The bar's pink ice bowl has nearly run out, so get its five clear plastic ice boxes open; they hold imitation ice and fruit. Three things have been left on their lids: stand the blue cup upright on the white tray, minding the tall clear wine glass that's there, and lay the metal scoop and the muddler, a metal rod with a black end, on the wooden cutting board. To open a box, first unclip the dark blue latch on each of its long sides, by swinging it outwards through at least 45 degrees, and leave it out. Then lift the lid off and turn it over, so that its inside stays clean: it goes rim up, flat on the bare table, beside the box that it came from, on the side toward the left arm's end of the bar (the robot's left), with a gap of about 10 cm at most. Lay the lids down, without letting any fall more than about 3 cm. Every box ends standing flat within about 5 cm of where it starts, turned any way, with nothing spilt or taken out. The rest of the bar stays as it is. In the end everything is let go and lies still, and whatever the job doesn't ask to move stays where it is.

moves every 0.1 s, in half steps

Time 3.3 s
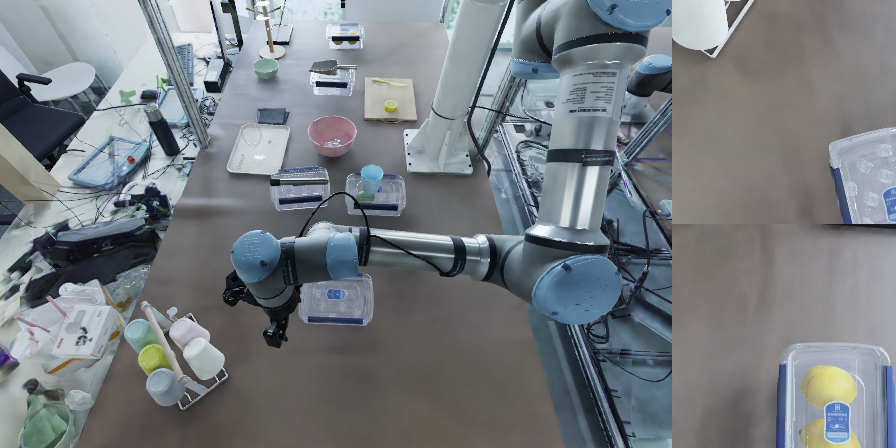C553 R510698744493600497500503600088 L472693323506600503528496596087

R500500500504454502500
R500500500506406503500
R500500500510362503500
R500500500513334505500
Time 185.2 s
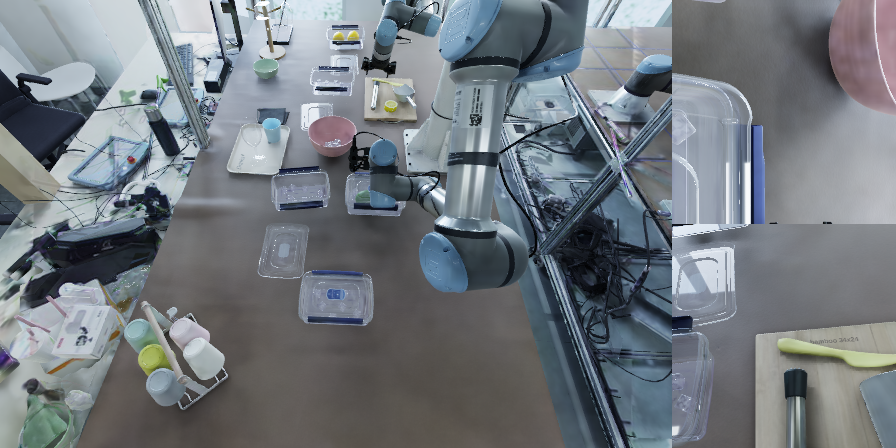C553 R547721621500586551599509485088 L535730486504579562505438578032

L503520524
L502524522
L502526520
L502526516
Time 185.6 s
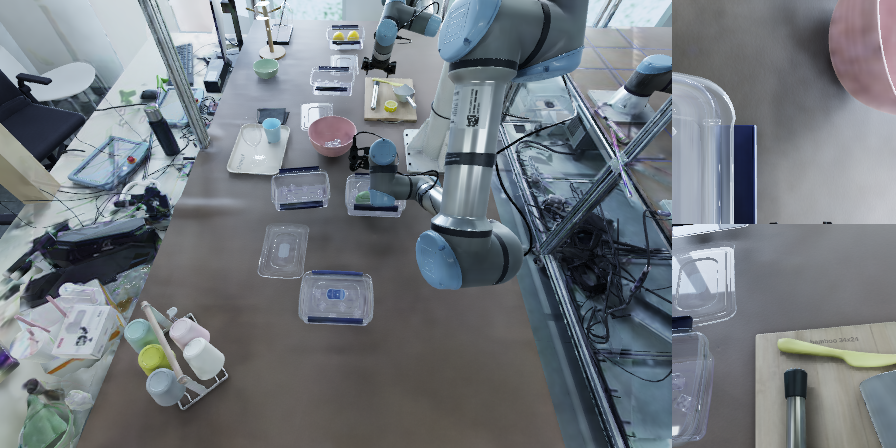C553 R547721621500586551599509485088 L536733488504579561505438579032

L501524512
L501510506
L500498500
L500482496
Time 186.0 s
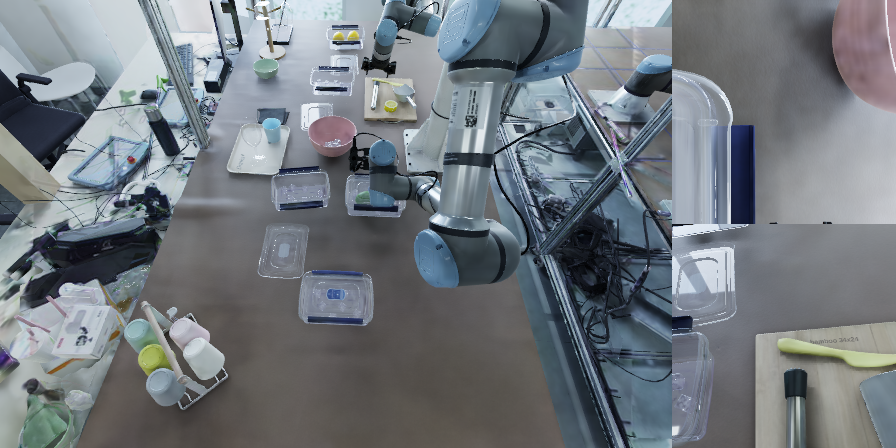C553 R547721621500586551599509485088 L536734489504579561505438579032

L499470492
L499460488
L499464488
L498468480
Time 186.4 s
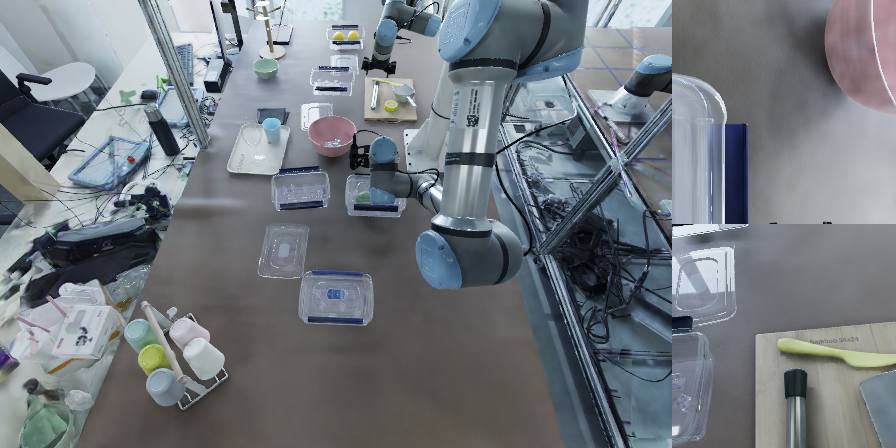C553 R547721621500586551599509485088 L536731489504579561505438579032

L497472472
L496480464
L496488458
L497492454
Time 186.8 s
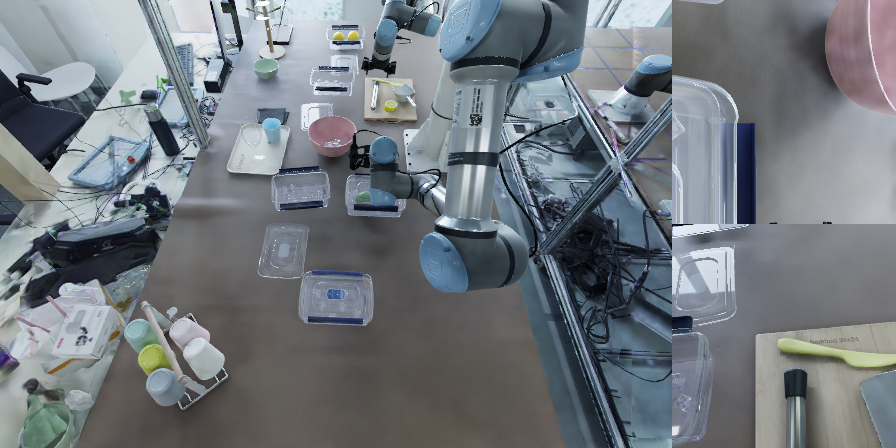C553 R547721621500586551599509485088 L536728485504579561505439579032

L497496454
L497498452
L497498452
L497498452
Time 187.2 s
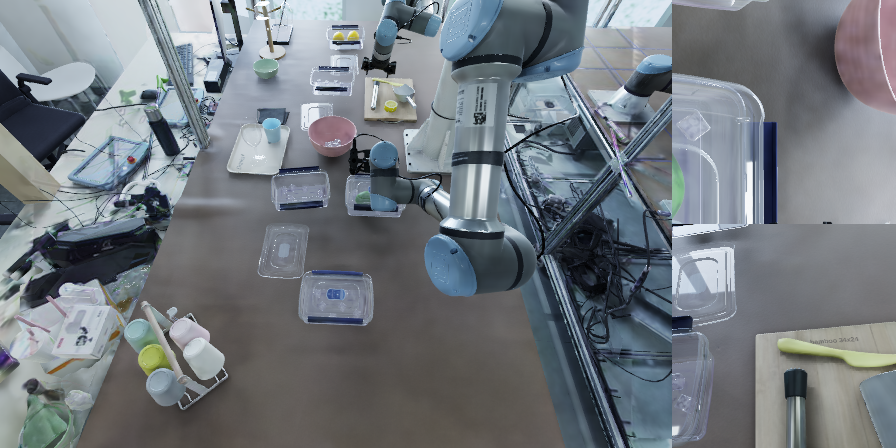C553 R547721621500586551599509485088 L535728480504579561505438579032

L497500452
L497500450
L495502450
L495502450
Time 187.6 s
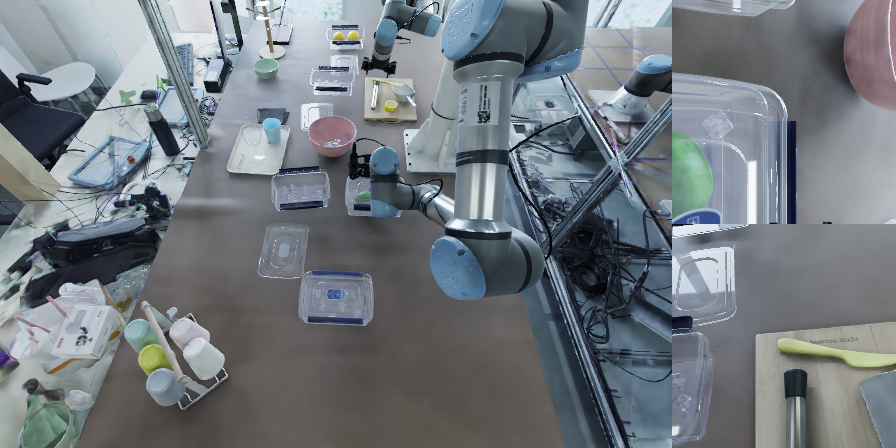C553 R547721621500586551599509485088 L535728475504579561505438579032

L495500450
L497500450
L497500450
L497502450
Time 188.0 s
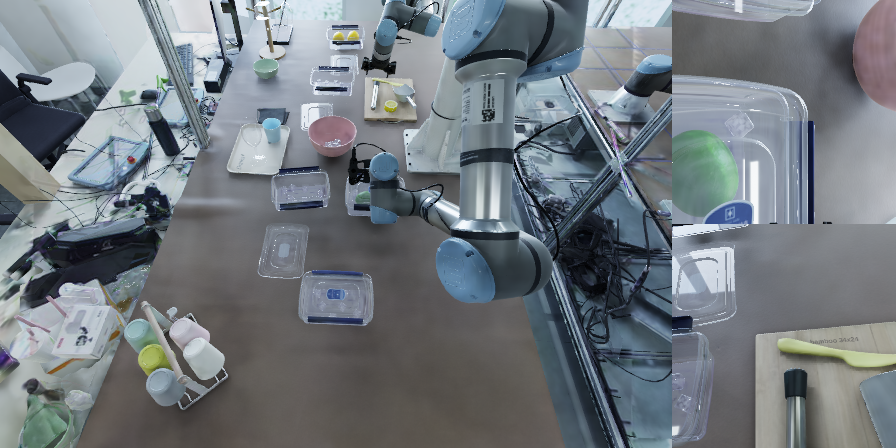C553 R547721621500586551599509485088 L534728469504579561505438579032

L497502450
L497502450
L497502450
L497500450
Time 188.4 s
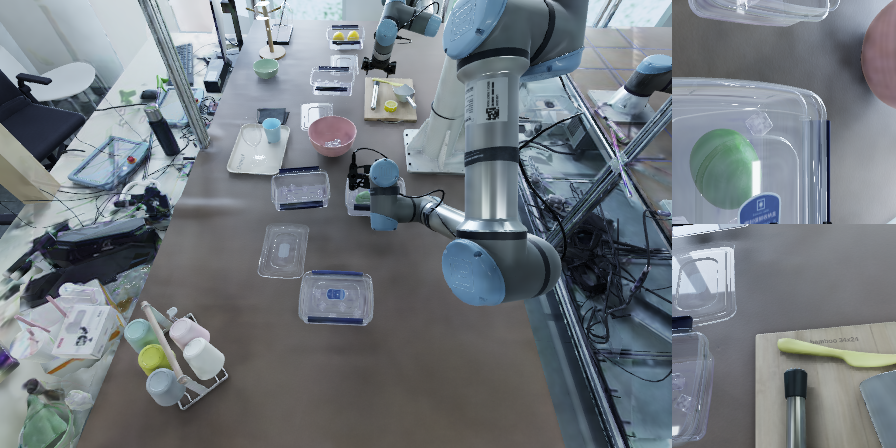C553 R547721621500586551599509485088 L534728464504579562505438579032

L497500450
L497500452
L497502452
L497502454
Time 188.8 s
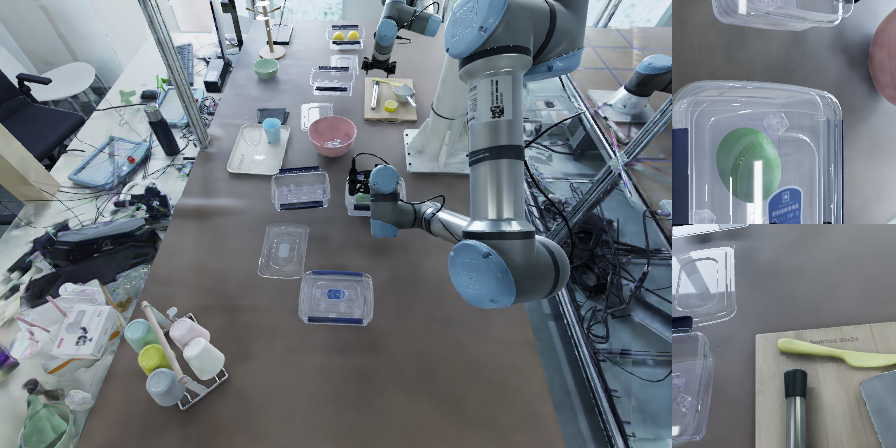C553 R547721621500586551599509485088 L534729458504579562505438579032

L497502454
L495504456
L496504458
L496504464
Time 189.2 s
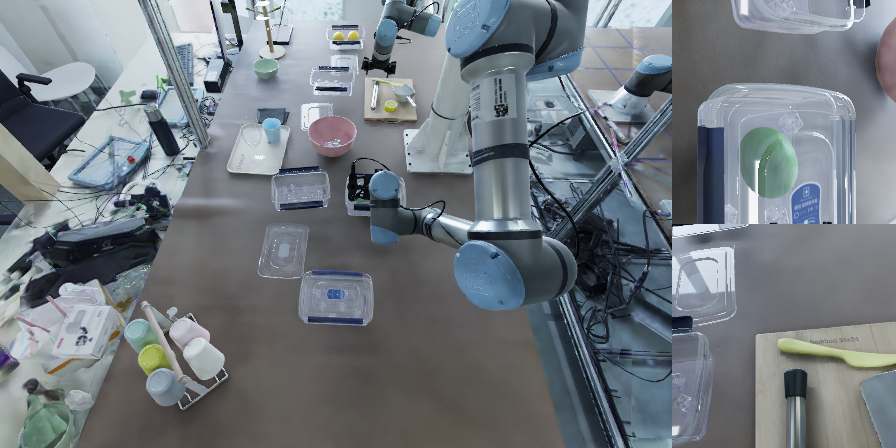C553 R547721621500586551599509485088 L533729453504579562505438579032

L499504468
L499504472
L499504474
L497502476
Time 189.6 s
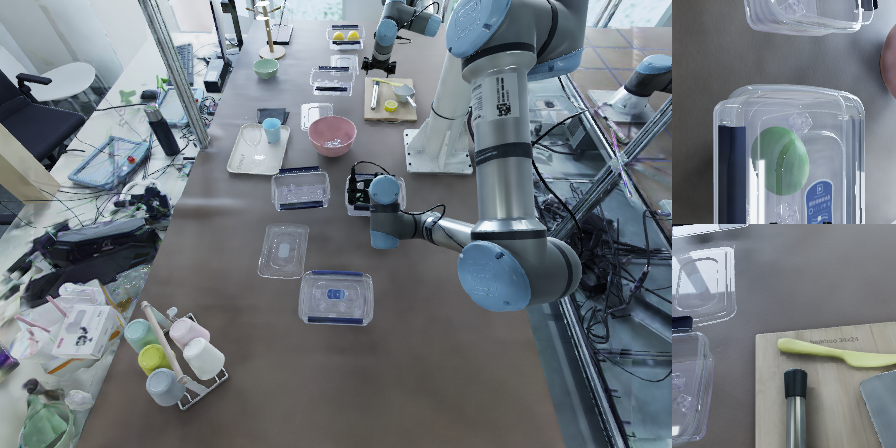C553 R547721621500586551599509485088 L533730449504579562505438579032

L497500476
L497500476
L498500478
L500500478
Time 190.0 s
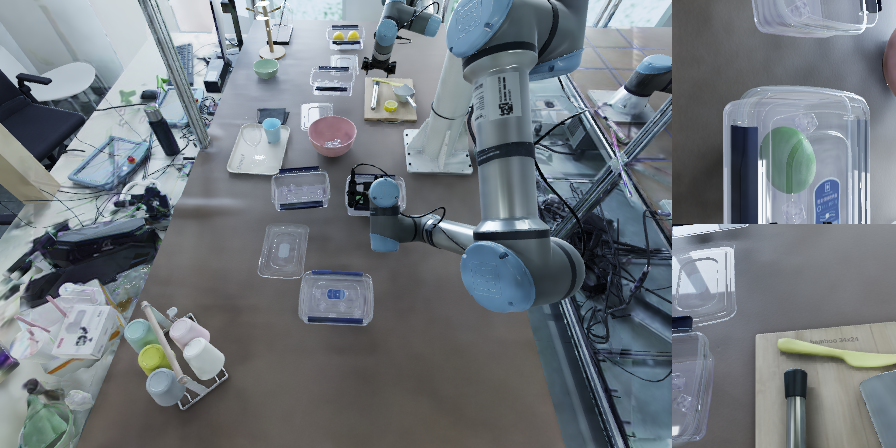C553 R547721621500586551599509485088 L533730447504579562505438579032

L500500478
L499500476
L499500476
L497502476
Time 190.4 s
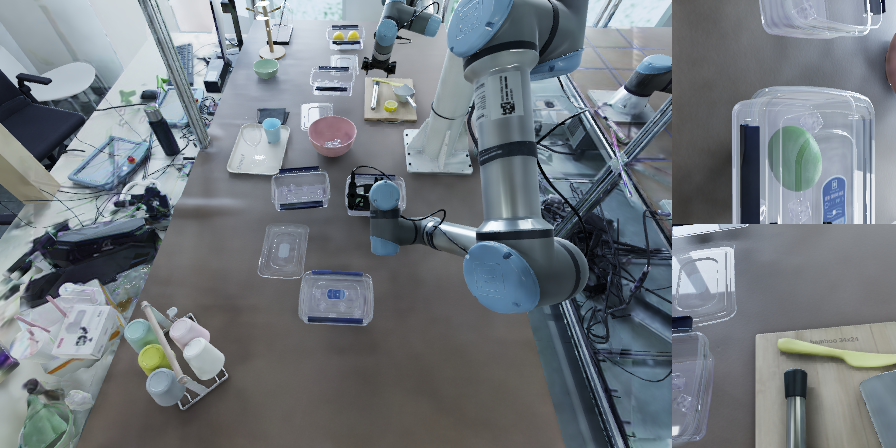C553 R547721621500586551599509485088 L533730445504579562505438579032

L498504478
L498506478
L498508482
L500510484
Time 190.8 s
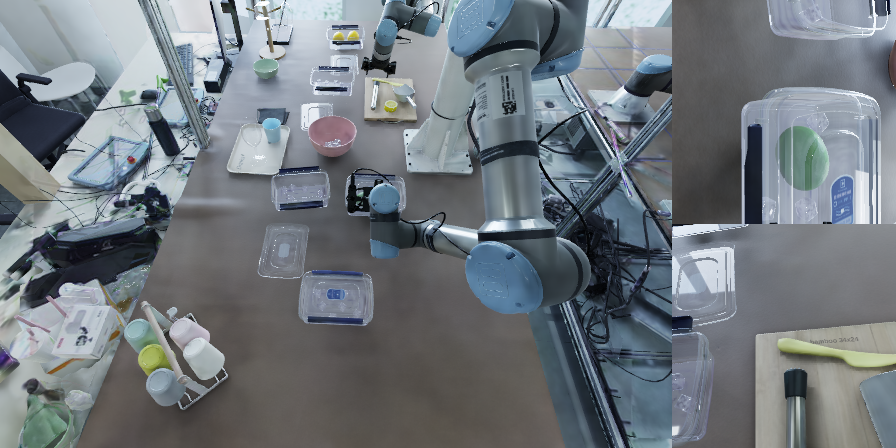C553 R547721621500586551599509485088 L533730443504579562505438579032

L500510486
L500510486
L499508488
L499508488
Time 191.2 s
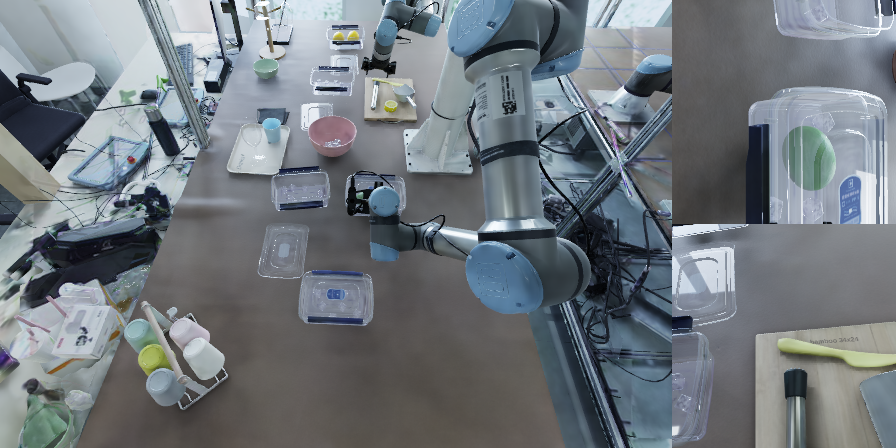C553 R547721621500586551599509485088 L533731441504579562505438579032

L499506490
L499506492
L499506494
L499506494
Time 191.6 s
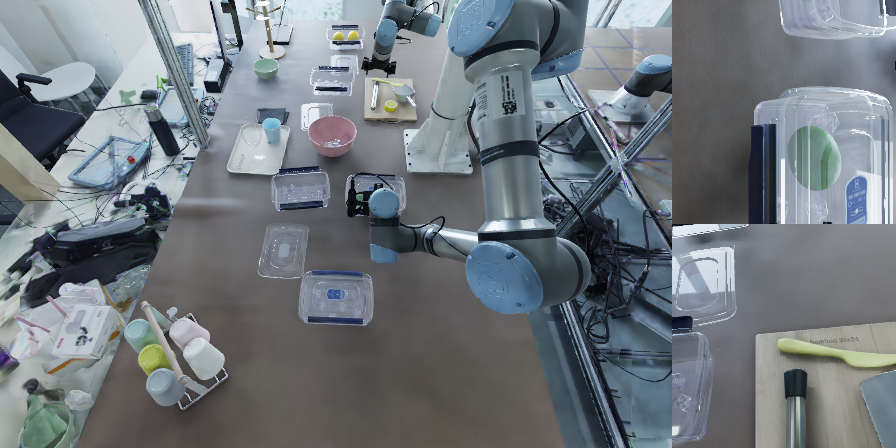C553 R547721621500586551599509485088 L533732440504579561505438579032

L500506496
L500506496
L500508496
L500508496
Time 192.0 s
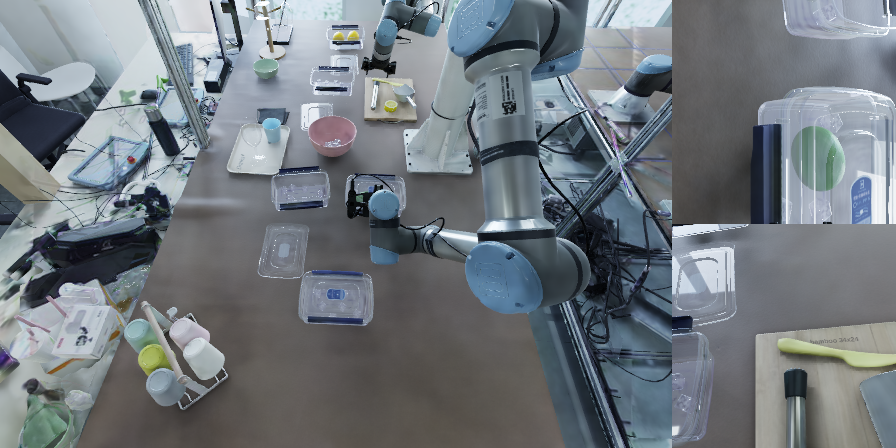C553 R547721621500586551599509485088 L533733440504579561505439579032

L500508496
L500508496
L500506498
hold
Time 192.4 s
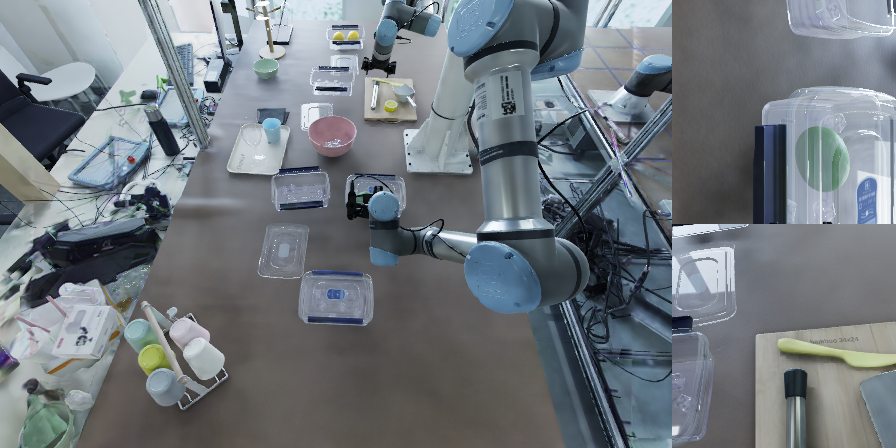C553 R547721621500586551599509485088 L532734439504579561505439579032

hold
hold
hold
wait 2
L500500504510500499500
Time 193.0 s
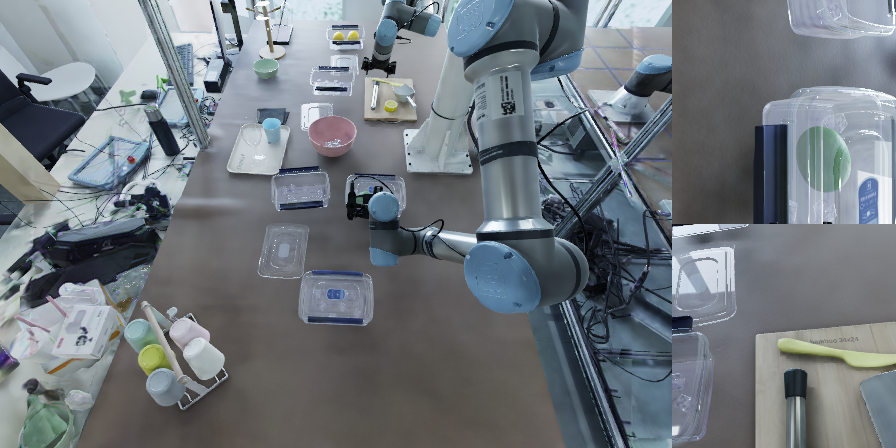C553 R547721621500586551599509485088 L532734439504579561505438579032

L501502508520500500500
L501504514526500499500
L502504520528500499500
L502504522520500498500
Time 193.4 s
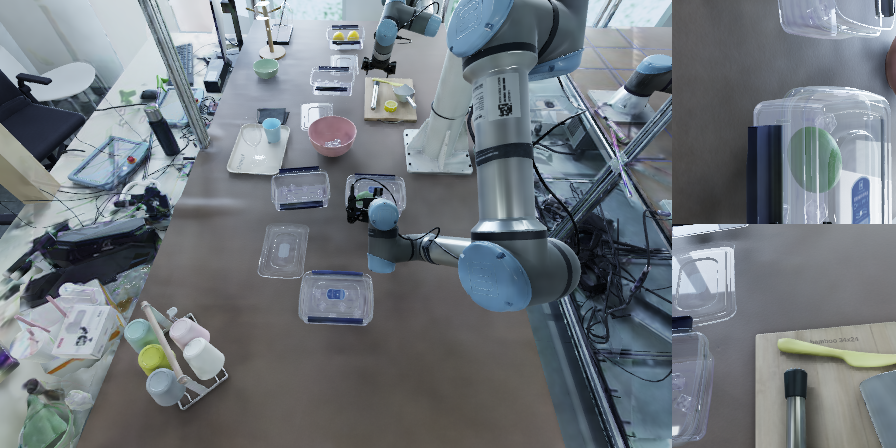C553 R547721621500586551599509485088 L533735441504574567505432574032

L503502524514500499500
L502502522508500499500
L502500522
L502498518
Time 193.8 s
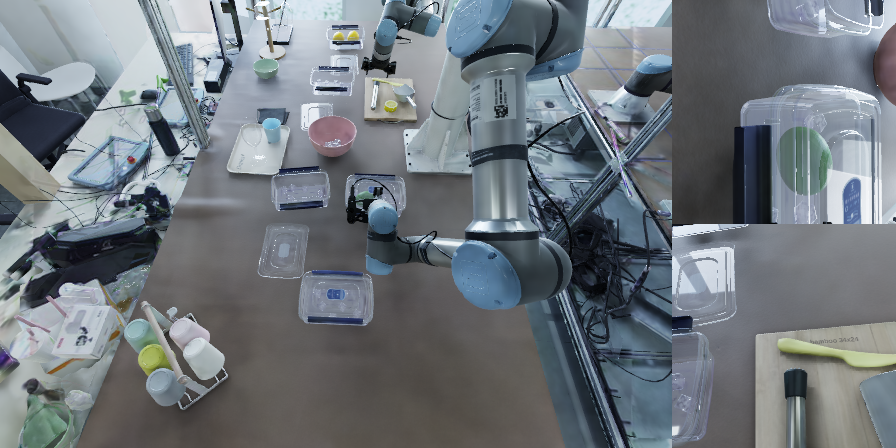C553 R547721621500586551599509485088 L533735443504570572505428570032

L501498512
L501498508500500500468
L501498506500500500468
L500498504500500500468
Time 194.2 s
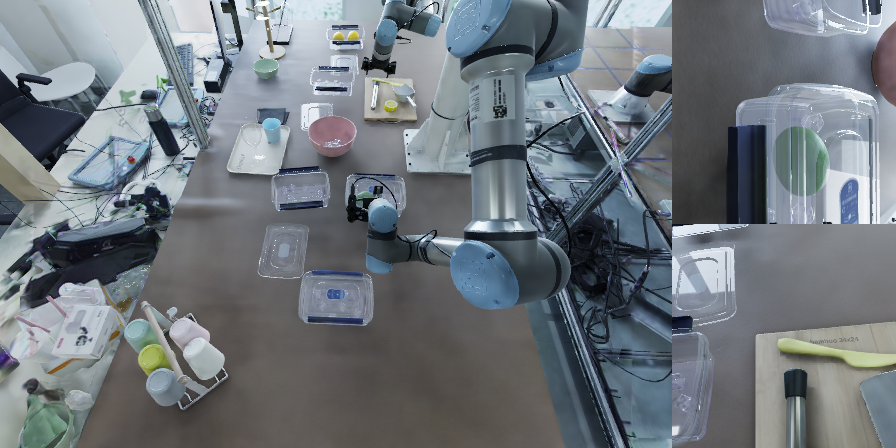C553 R547721621500586551599509485088 L533735445504569572505428569029

hold
L500498502500500500476
L500500500500500500476
L500500498500500500476
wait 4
L500494500
L498486500
L498476502
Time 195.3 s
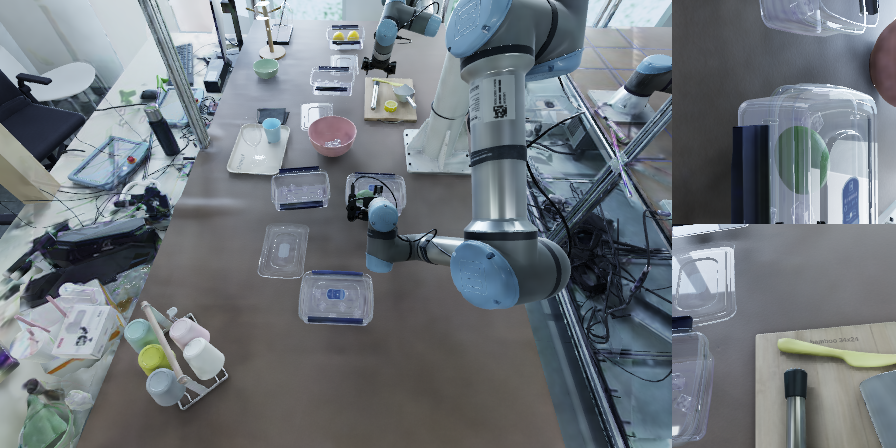C553 R547721621500586551599509485088 L533734445504569572505428569024

L498464504
L501458506
L500462504
L501460506500500500479
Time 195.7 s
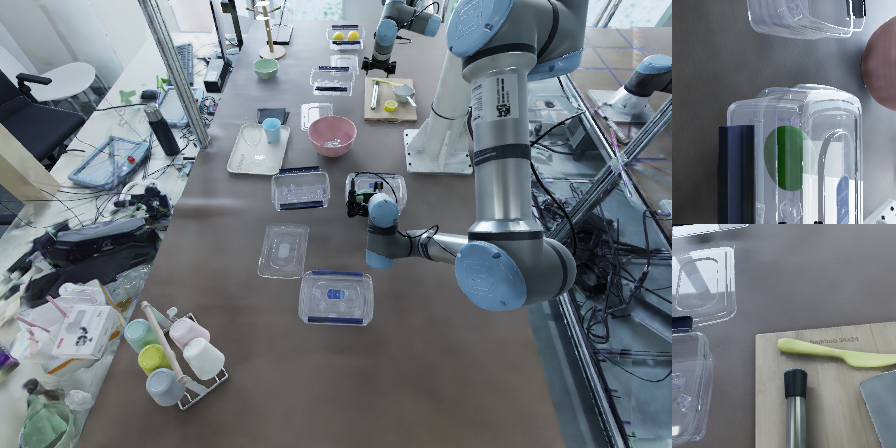C553 R547721621500586551599509485088 L533730446504569572505428569020

L501460506500500500480
L501456508500500500481
L501454510500500498482
L501452510
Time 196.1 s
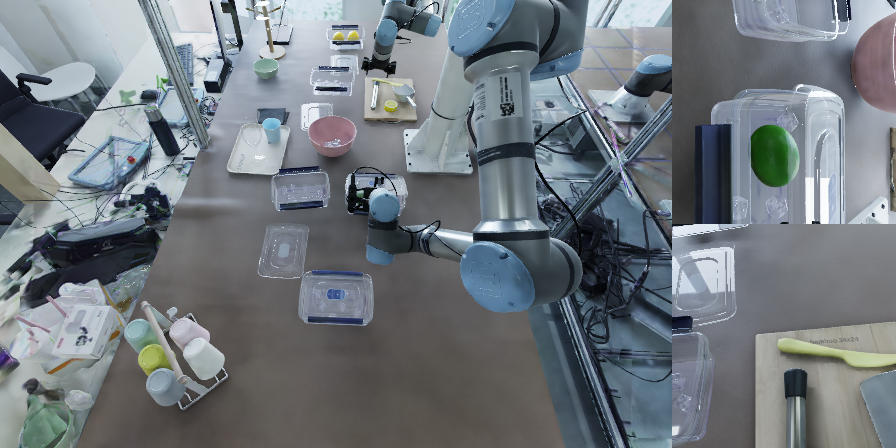C553 R547721621500586551599509485088 L533725447505569572505428569017

L501460508500498500484
L501460510500498500485
L501460512500498500485
L500458516
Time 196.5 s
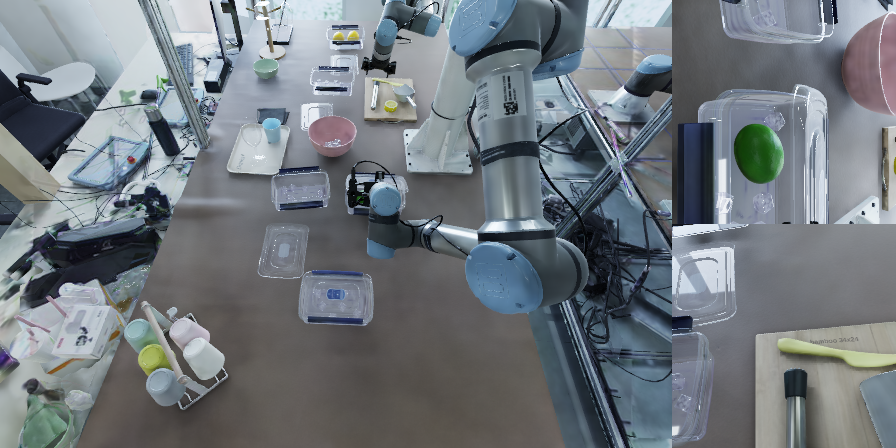C553 R547721621500586551599509485088 L533720448504569572504428569014

L500456518
L500456518
L500456516
L501454514
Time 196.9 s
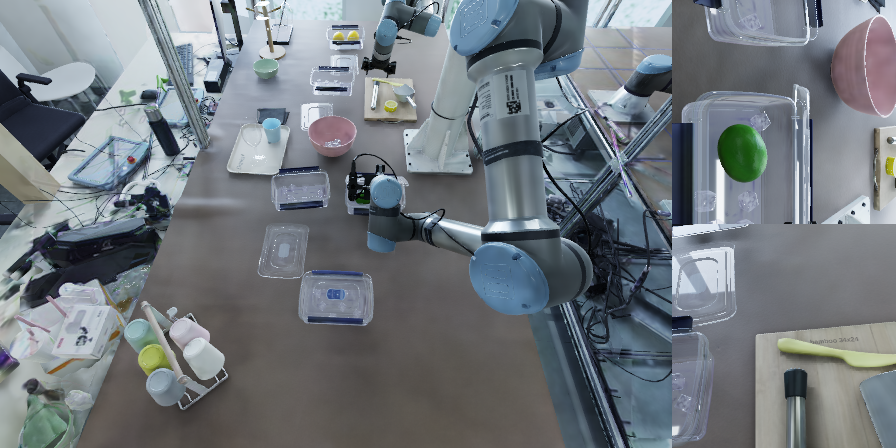C553 R547721621500586551599509485088 L533715450504569572504428569012

L501452512
L501452512
L501450512
L501456510
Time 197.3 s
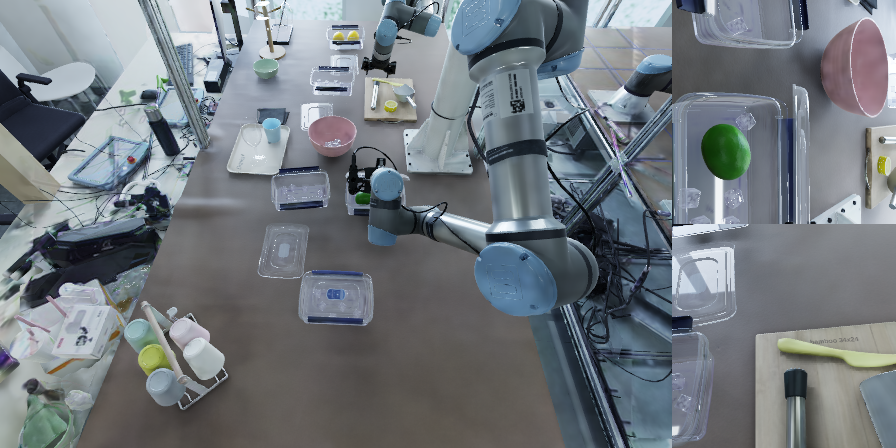C553 R547721621500586551599509485088 L533709452504569572504428569011

L501454508
L501454506
L501452506
L500450504
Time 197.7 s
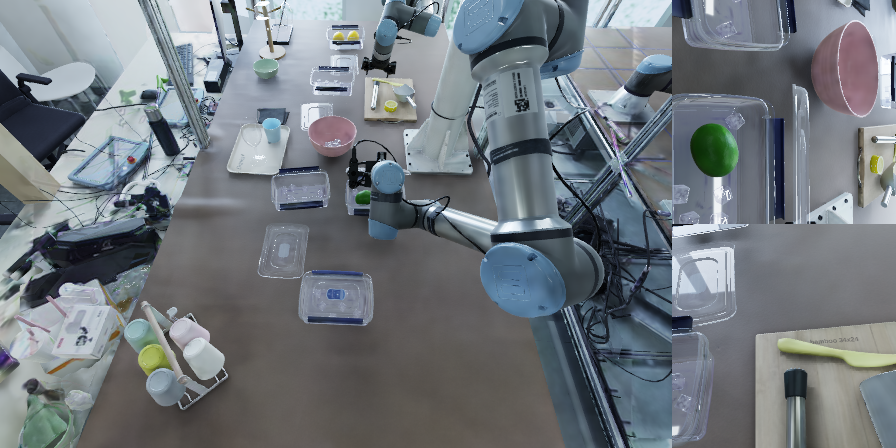C553 R547721621500586551599509485088 L533704453504569572504428569011

L500458504
L500458504
L500458504
L500464502
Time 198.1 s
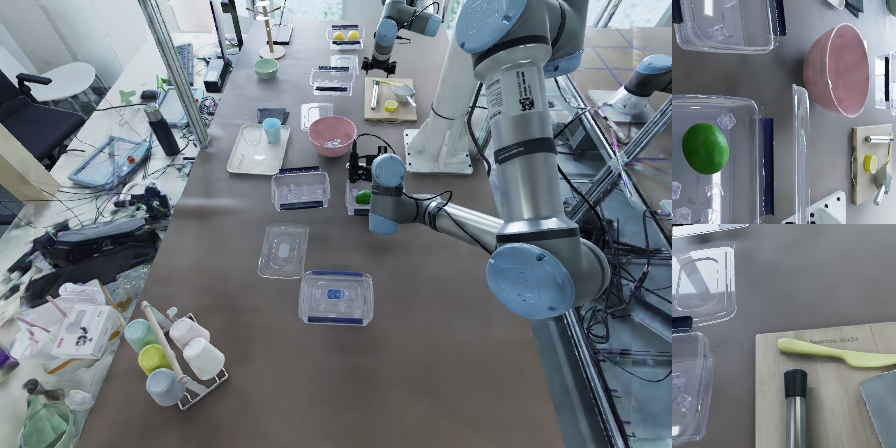C553 R547721621500586551599509485088 L533699453504569572504428569011

L500466502
L500470502
L500476502
L500480500
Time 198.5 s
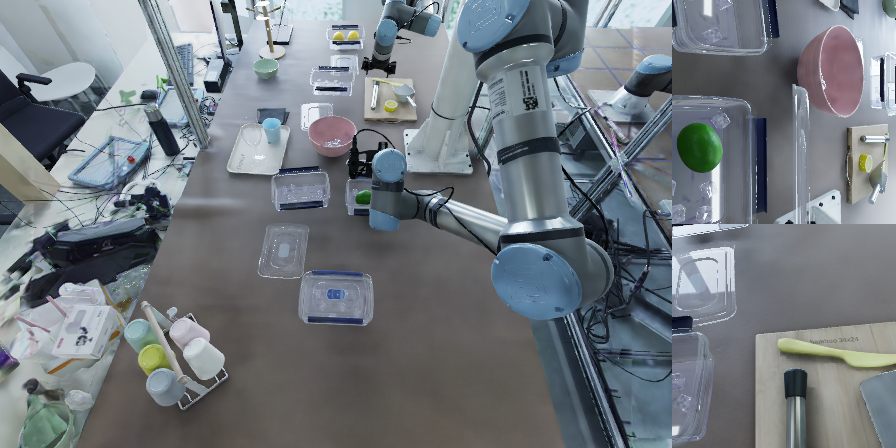C553 R547721621500586551599509485088 L533695453504569572504428569011

L500486500
L500490500
L500494500
hold
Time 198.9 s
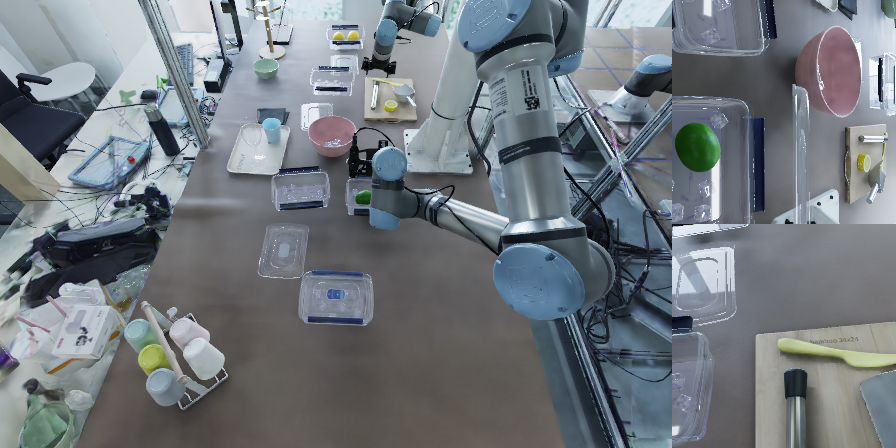C553 R547721621500586551599509485088 L533694453504569572504428569011

hold
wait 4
L501500494501508508490
L502498486502514516490
L503494474503524526490
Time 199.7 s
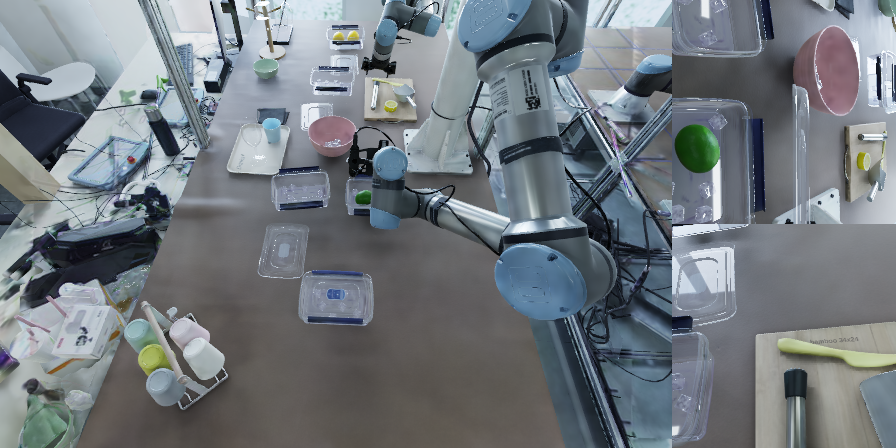C553 R547721621500586551599509485088 L534694453504569572508428569011

L504492465504530536490
L503494470503526530490
L504494465504528534490
L504494463502530538490
